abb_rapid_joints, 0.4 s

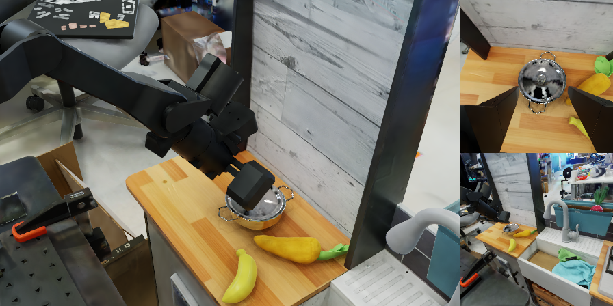R joints 15 152 108 -10 4 5, 592 143 98, 58 8 -81, 14 -99 0, 66. Camera 255 -375 637, 41 67 -62, 85 -53 0
MoveAbsJ [14.6,151.9,107.6,-10.3,3.8,5.3], vmax, fine, tool0;
g_MoveTo 66.2;

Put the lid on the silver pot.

MoveAbsJ [15.1,145.5,99.5,-9.1,4.3,5.8], vmax, fine, tool0;
g_MoveTo 70.4;
